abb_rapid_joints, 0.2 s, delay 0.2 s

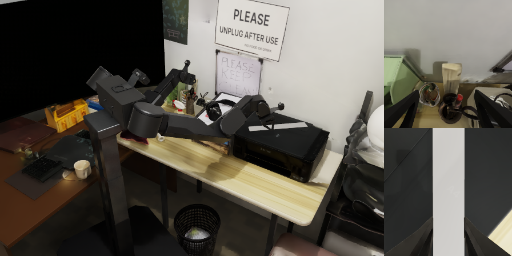R joints -66 11 46 -40 -40 -46 71, 688 -257 210, 38 -22 -90, -48 -88 1, 38. L joints 40 -10 12 72 -2 6 -58, 640 389 232, 77 29 -57, 36 -93 2, 74. Camera -548 -1258 1255, 49 67 -56, 81 -59 0
T_ROB_R: MoveAbsJ [-66.4,11.4,45.6,-39.9,-40.4,-46.0,70.5], vmax, fine, tool0;
T_ROB_R: g_MoveTo 38.1;
T_ROB_L: MoveAbsJ [39.8,-9.7,11.7,72.4,-1.6,6.2,-57.8], vmax, fine, tool0;
T_ROB_L: g_MoveTo 74.0;

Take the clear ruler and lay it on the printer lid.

T_ROB_R: MoveAbsJ [-66.3,10.9,45.3,-39.1,-40.9,-45.8,70.7], vmax, fine, tool0;
T_ROB_R: g_MoveTo 0.0;
T_ROB_L: MoveAbsJ [39.9,-9.7,11.6,72.4,-1.6,6.2,-57.8], vmax, fine, tool0;
T_ROB_L: g_MoveTo 75.0;
